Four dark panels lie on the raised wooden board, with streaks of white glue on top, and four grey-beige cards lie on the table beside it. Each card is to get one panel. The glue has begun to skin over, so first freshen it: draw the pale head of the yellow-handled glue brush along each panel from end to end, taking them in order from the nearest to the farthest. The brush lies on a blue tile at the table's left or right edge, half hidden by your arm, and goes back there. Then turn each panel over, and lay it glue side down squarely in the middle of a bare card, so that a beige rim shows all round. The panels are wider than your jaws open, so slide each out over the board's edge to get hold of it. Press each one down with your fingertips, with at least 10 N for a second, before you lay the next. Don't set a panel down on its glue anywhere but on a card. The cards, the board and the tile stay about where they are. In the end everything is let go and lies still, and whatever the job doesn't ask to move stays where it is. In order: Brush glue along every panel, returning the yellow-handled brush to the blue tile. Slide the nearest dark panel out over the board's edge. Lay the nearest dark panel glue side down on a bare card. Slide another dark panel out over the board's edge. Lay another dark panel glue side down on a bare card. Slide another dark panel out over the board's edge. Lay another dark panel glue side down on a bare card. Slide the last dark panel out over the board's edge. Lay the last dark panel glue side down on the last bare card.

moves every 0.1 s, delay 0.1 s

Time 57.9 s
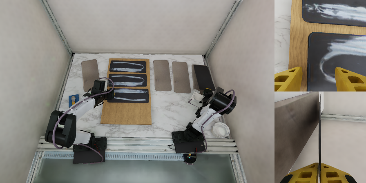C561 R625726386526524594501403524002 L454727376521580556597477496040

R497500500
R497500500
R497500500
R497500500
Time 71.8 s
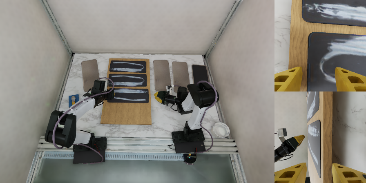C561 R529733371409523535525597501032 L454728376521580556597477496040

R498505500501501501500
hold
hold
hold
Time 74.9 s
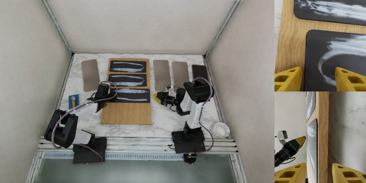C561 R528735371409522536524597502032 L458730375519575563598479497040

L518511493493500499500
L517512492493500499500
L518512491493499499500
L517513490492500500500
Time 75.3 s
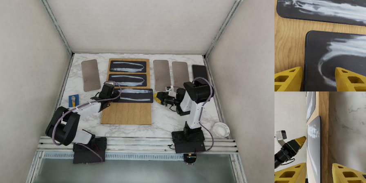C561 R528735371409522536524597502032 L464730375519575563598478497040

L517513490492500500500
L513512489491501500500
L509511489491502501500
L503505490491503500500
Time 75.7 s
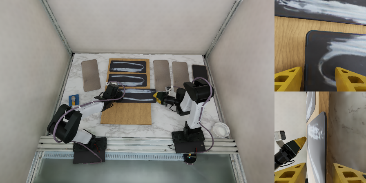C561 R528735371409522536524597502032 L469730375519576562598478496040

L499499491491503500500
L494491494492503500500
L491484497493503499500
L488480501496502499500
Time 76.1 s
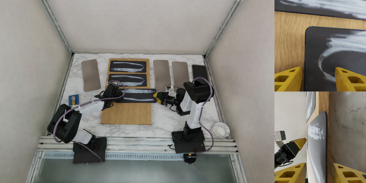C561 R528735371409522536524597502032 L468730374520579557598478497040

L490476506
L495481506501502499500
L498485506
L500489504
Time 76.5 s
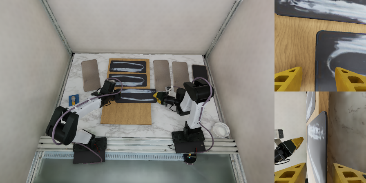C561 R528735371409522536524597502032 L465727374519581555598478498040

L501488505502502499500
L501487506503502499500
L501487506503502499500
L501487506503502498500
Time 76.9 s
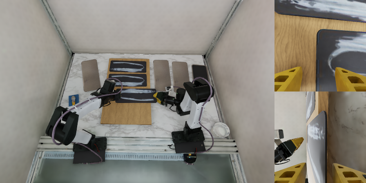C561 R528735371409522536524597502032 L465728374519582555598479498040

L501487506503501498500
L502488505502501498500
L502491504
L501496501
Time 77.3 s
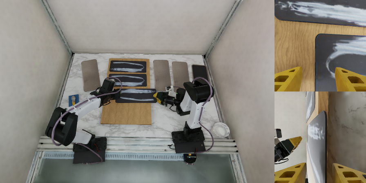C561 R528735371409522536524597502032 L465725375520580556597478496040

hold
L500501498
L500501499
hold
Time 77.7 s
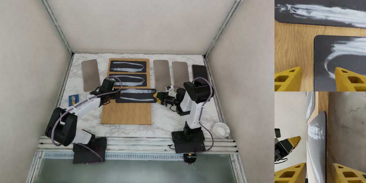C561 R528735371409522536524597502032 L465724375521580556597477496040

hold
R500499500 L502500502501502496500
L505500504501504492500
R499499500500500499468 L501497511501506483492
R499499500499500499468 L499494517502507476492
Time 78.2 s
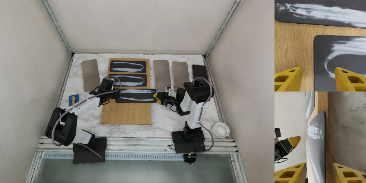C561 R528735371409522536524597501022 L465724376525580555596473495038

R500496500498501499488 L489489527503507466500
R500495501496501498495 L485487532504509459500
R499487502495501498495 L478493535503509454500
R498481503494501498495 L477493536503509451500
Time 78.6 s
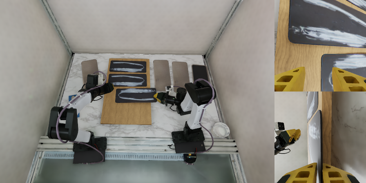C561 R528732371409522535524597501005 L454722385547568556583444498032

R497472502494501497496 L476489539505509451500
R497466502493501497497 L474486540506508451500
R499458502496502495500 L478491534506507457500
R501454503499503494500 L482498527505506463500
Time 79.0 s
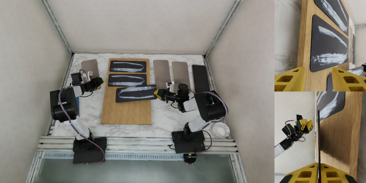C561 R527720371409522535524597503002 L440724398571541558550413501032

R508445507511505491500 L495507516503506474500
R515439511521506488500 L503514509502504482500
R525436514533508484499 L511518503501503490500
R533435517541510481499 L514522500500502495500
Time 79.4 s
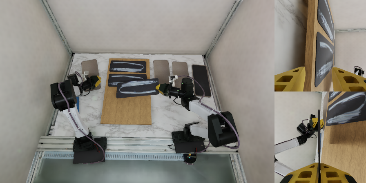C561 R529702372411522540531594517002 L435728405578522558527404500032

R539439519546512477499 L514521497500502497500
R540441518549512475499 L515520496499502497500
R540449517550512471499 L512517495498502498500
R539455517550512468499 L508514495498502498500
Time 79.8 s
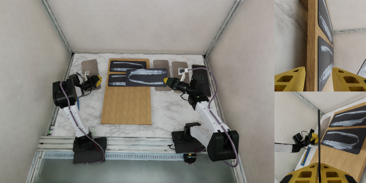C561 R540686377420518557551571549002 L436729407579519559526403496032

R538463516549512465499 L507513495497501498500
R538466516549513464499 L507513494497501498500
R538469515548513461499 L507514494497501498500
R539472514547513459499 L507514494497502498500
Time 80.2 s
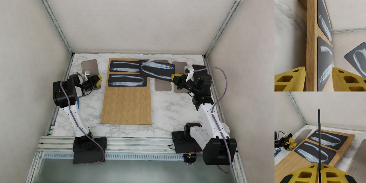C561 R552681382431516571572527564002 L437729407579518559526403496032

R539479515545513455499 L507514494497502498500
R540487515542514453499 L507514494497502498500
R539494514539514450499 L507513494497501498500
R539496514538514449499 L506510494497501498500
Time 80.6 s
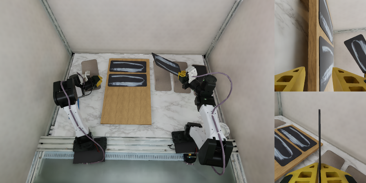C561 R563680387445514582578473557002 L437731407579519558525403496032

R538498514538512448499 L504506496
R538501514538510447499 L501501499
R537510514536507445499
R537515514535504444499
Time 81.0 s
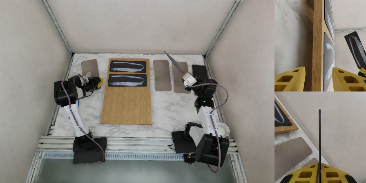C561 R574688390458514590556427538002 L438733406580519558524403498032

R536520514532503446499
R533519513530501449499
R524516510525499459499
R519511508522499468499
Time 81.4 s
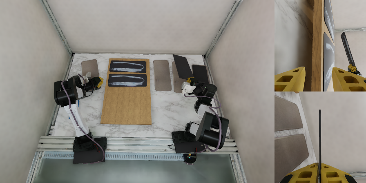C561 R586705393468519593518405525002 L438732406580519558524403498032

R510504505517499479499
R505501503513499488499
R502494502510499494499
R502493502507500498499
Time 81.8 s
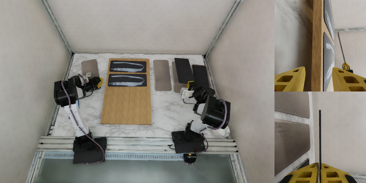C561 R589716394470520593501402521002 L438732406580518557524403498032

R501489502507500499499
R501488502506500499499
R502488502506500499499
R502488502505500499499
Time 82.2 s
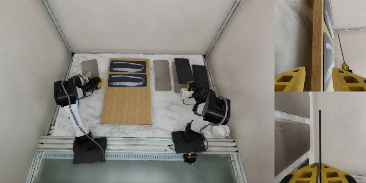C561 R589716394470519593500402520002 L438732406580518557524403498032

R501488502505500499499
R502488502505500500499
R501489502505500500499
R501490501504500500499
R501494501
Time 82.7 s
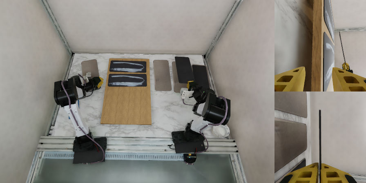C561 R589714394470516594498401516002 L438732406580518557524403498032

R501498500
hold
hold
hold
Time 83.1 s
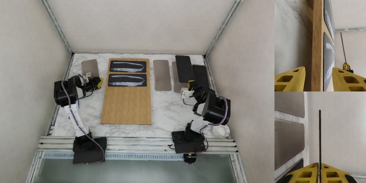C561 R589713394470514594499401515002 L438732406580518557524403498032

hold
R500502501
R500503501500500499499
R501506502
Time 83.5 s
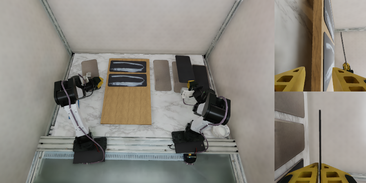C561 R589713395470514594499401515002 L438732406580518557524403498032

R501509502499500498499
R502514503498500497499
R503516504498500497499
R503520505498499496499
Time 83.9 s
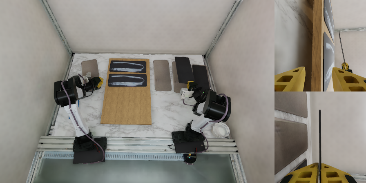C561 R589717395470517594500402517002 L438732406580518557524403498032

R503520505498499496499
R503515505499499496499
R502510505500499496499
R502504505501499496499
